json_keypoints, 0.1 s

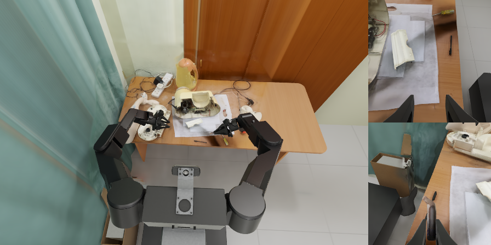R 497 -167 108, -20 90 -38, 97 24 6, 9. L 531 127 127, 6 -87 -49, -100 -8 1, 31. Camera -139 -5 1194, 54 3 -84, 4 -100 0
{"right": {"points": [521.3, -275.6, 152.9, 483.1, -170.5, 106.9, 511.5, -163.5, 108.7]}, "left": {"points": [523.7, 231.1, 185.9, 505.8, 124.8, 127.2, 556.6, 128.9, 126.5]}}

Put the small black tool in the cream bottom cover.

{"right": {"points": [519.7, -243.6, 143.5, 488.1, -132.5, 108.7, 512.3, -128.0, 109.9]}, "left": {"points": [522.5, 220.5, 177.2, 503.8, 108.7, 130.0, 555.4, 112.4, 129.2]}}
